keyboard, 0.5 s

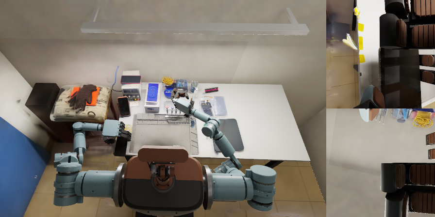R 139 1031 767, 54 -1 84, 81 27 -52, 100, tips -76 -56 119, -102 -167 115, -80 -183 111, -14 -81 61, 5 -92 52. L -294 1226 551, 0 100 2, 95 0 31, 71, tips -69 68 110, -89 155 115, -65 165 113, -12 82 61, 8 92 53. Camera 1271, -1 84 54, 100 1 0

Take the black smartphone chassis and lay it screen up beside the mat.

R> z3 L> a1 f11 s4 k2 j1 x13
